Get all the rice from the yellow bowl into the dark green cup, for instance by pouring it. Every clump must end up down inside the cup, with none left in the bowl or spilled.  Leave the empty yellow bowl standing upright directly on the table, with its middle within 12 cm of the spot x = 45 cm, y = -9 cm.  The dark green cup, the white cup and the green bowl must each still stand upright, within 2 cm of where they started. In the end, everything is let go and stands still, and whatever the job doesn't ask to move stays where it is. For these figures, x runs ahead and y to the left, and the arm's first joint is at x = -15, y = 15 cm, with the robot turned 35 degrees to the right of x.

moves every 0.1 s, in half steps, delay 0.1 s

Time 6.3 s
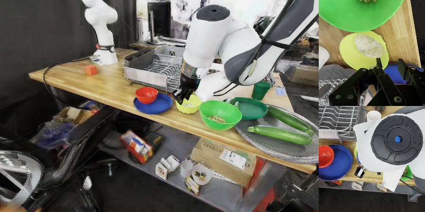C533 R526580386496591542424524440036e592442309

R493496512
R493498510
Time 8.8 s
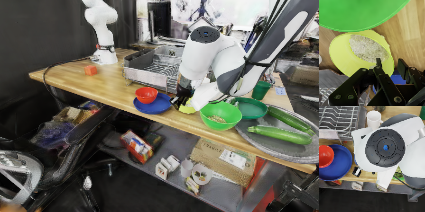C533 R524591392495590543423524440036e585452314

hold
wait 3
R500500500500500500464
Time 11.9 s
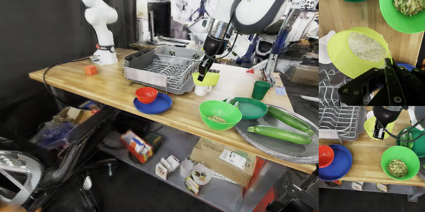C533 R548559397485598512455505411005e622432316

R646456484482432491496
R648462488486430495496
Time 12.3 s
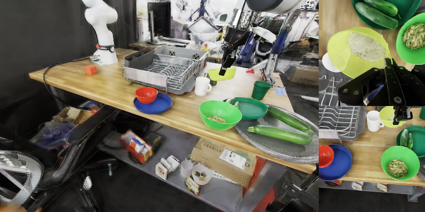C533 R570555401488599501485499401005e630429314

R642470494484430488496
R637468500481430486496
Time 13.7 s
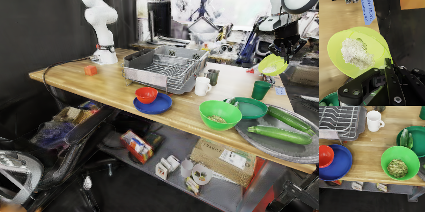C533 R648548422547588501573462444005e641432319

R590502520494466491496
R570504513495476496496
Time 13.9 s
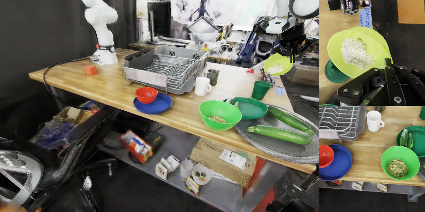C533 R656548425550586506577459450005e643432319

R538502503496484499496
R515500496494488501496
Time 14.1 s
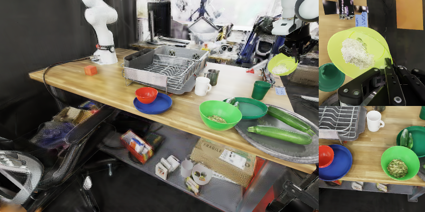C533 R661549426551586507578458453005e644432319

R499498492494490501496
R494498491496492502496
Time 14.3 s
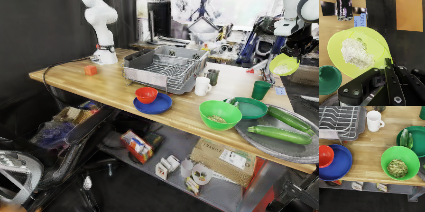C533 R662549426551586507578458453005e644433319

R494498491496492502496
R494498491496492502496
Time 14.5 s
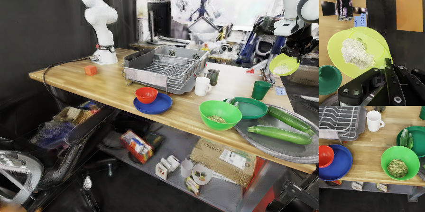C533 R661549426551586507578458454005e644433319

R496496489497494500496
R497496490
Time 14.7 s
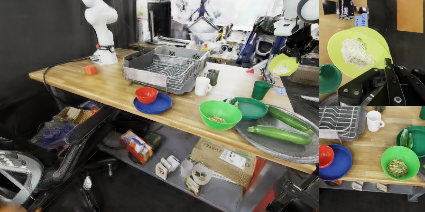C533 R661549426550586507579458456005e644433319

R499494492
R500492493
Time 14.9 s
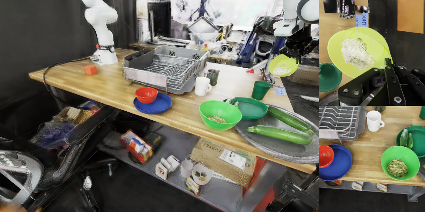C533 R661549426550586507580457457005e644432319

R501492496
R501494496
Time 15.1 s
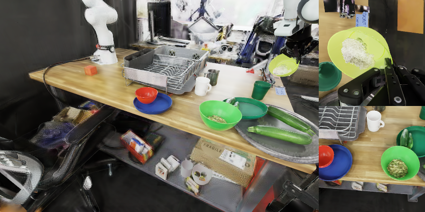C533 R661549425550586508580457457005e644432319

hold
hold
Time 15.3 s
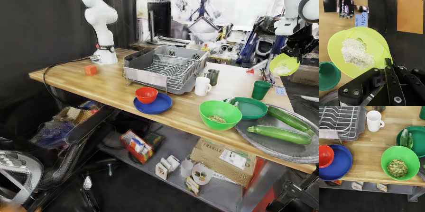C533 R661548425550586508580457457005e644432318

hold
hold
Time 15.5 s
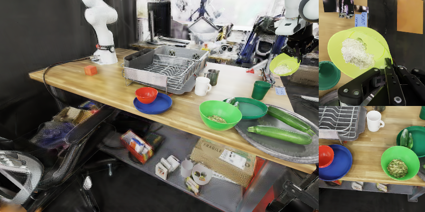C533 R661548425550586508580457457005e644431318

hold
R486508499504500491496
R474514498508500479496
R457522498516500465496
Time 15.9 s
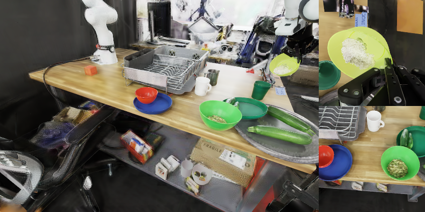C533 R660549425552585509579456458005e643432318

R442530497521500456496
R442530497520500453496
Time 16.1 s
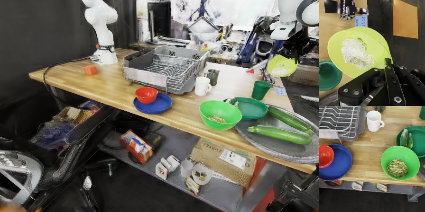C533 R656550424560579514575450457005e641432319

R450528500522502454496
R466520502520504460496
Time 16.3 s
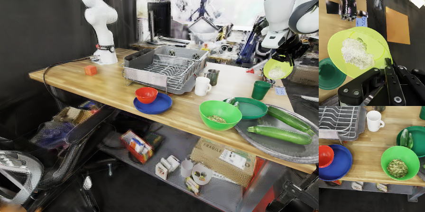C533 R650552423568571517570444456005e637433321

R476514505519504462496
R485508506517504468496
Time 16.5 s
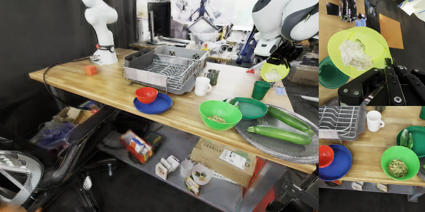C533 R647554421574565520565440454005e634435323

R488504509515504469496
R487502510516504472496
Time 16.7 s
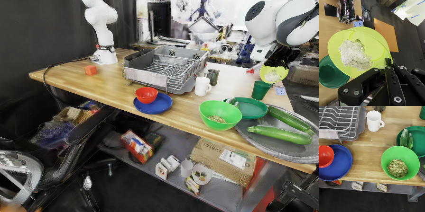C533 R646554420578559521561437452005e632436324

R489502512515504474496
R486502515515504474496
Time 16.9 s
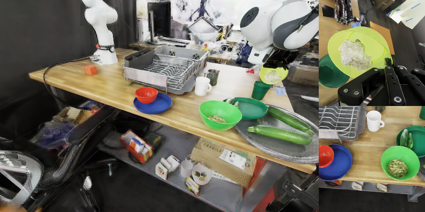C533 R645554420581555522558435451005e630437325

R486502515516504475496
R485502516516504475496
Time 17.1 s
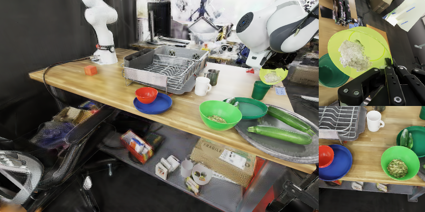C533 R644554419583550523555433450005e628438326

R484500515516502475496
R484500515515502474496
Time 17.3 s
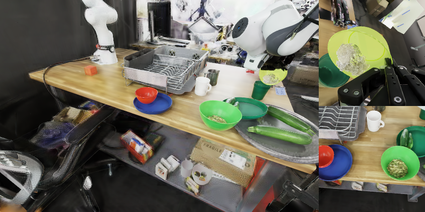C533 R643555419585546524551431449005e626440328

R484498515515502474496
R484498515516502475496
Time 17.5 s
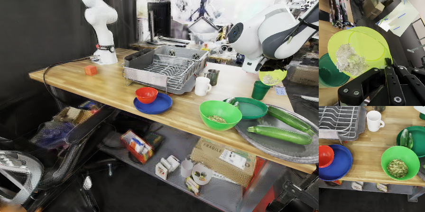C533 R642555418588542524548430448005e625441329

R482498517516502475496
R484498518516502475496
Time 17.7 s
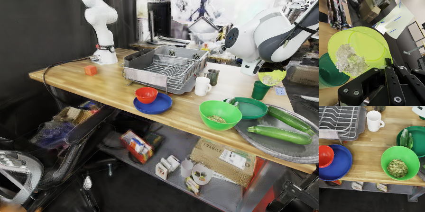C533 R641555418589537525545428446005e623443330

R482498517518502473496
R482498517518502473496
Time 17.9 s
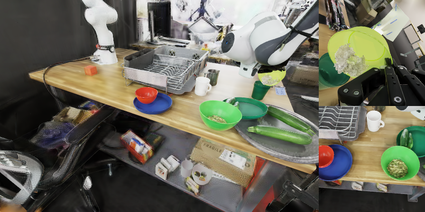C533 R640555417591533526541427445005e621445331

R481498516518502473496
R481496516518500473496
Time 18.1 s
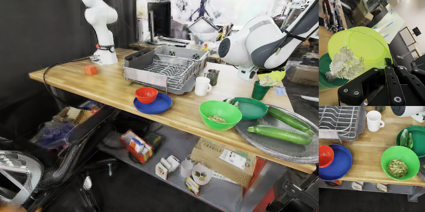C533 R638555417593528526538426444005e619447332

R479496514519500472496
R478496513518500469496
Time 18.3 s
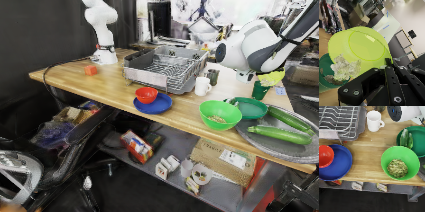C533 R637554417594523526534426442005e616449333

R476496512519500467496
R479498514518500473496
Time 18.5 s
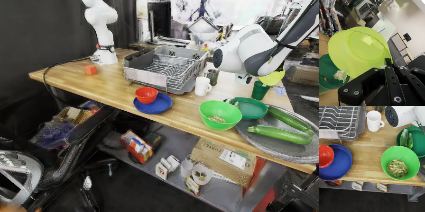C533 R636554416595516527529425441005e614451334

R479496514518500473496
R479492514520500470496
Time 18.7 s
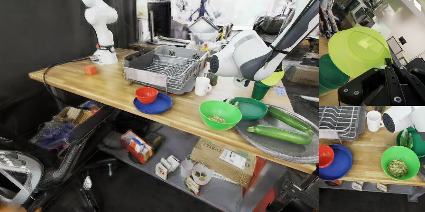C533 R635554416595512527527424440005e612453335

R484490515519500474496
R479490514519498472496
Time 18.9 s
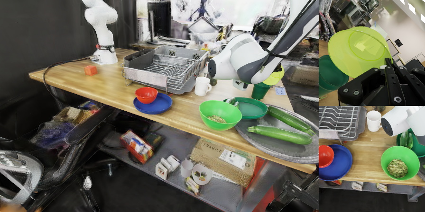C533 R635554416596506527522424438005e610456336

R478490513520498470496
R480490513519498474496
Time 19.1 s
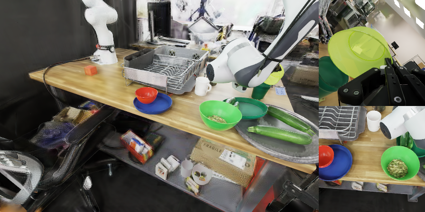C533 R634553415596501527518424437005e608459337

R483494512517498480496
R486494515515498486496
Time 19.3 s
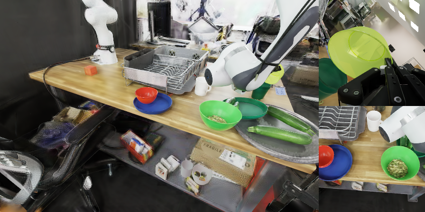C533 R633554415596496527515425436005e606461337

R489492514513498490496
R491490516512498491496
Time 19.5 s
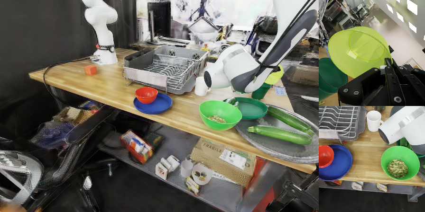C533 R633554415596496527515425435005e606462338

R490490513512498491496
R492494511509498492496
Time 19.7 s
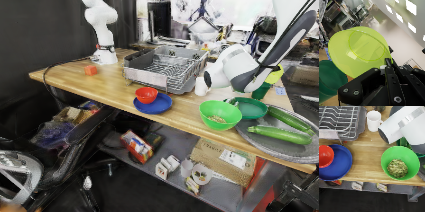C533 R633553416596494527514426434005e605462338

R492500507506498495496
R495502504
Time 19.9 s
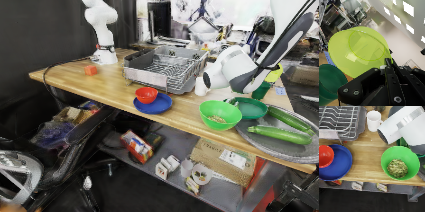C533 R632552417596491528513427432005e604464338

hold
hold
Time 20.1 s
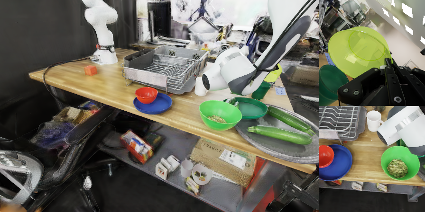C533 R631553417596490528513428432005e604464338

R503496500
R503496500
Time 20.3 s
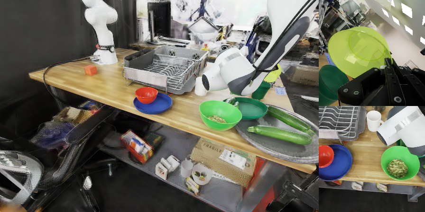C533 R632553417596490528512428432005e604465338

hold
hold
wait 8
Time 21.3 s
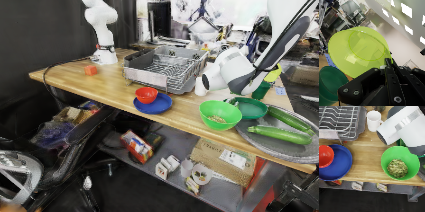C533 R632552418596490528513428431005e604464338

R502502497
R502502497
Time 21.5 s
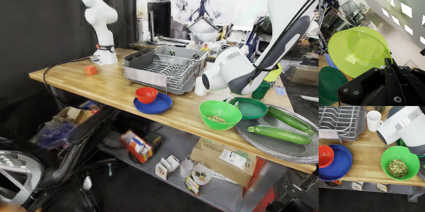C533 R632552417596490528512428431005e604464338

hold
hold
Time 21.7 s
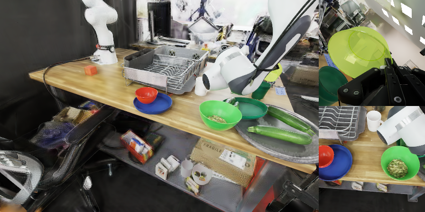C533 R632552417596490528512428432005e604464338

hold
hold
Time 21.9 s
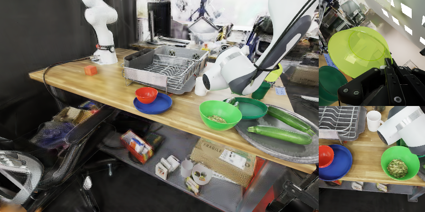C533 R632552417596490528512428432005e604464338

hold
hold
hold
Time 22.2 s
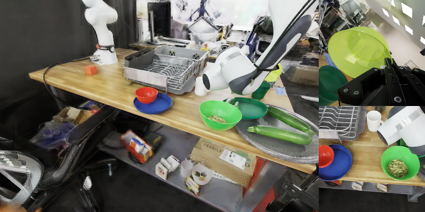C533 R632552417596491528513428432005e604463338

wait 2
R494482498
R488464496500498503496
R468454489509494514496
R451448479517490528496
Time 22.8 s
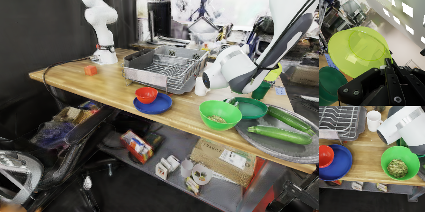C533 R630550417595492529515429431005e604461337

R438462469529486544496
R437478458537486557496
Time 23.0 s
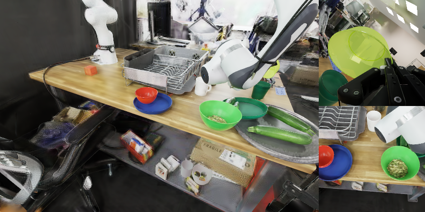C533 R625547417595499533524434429005e605456334

R433496453544488568496
R433508450547490575496
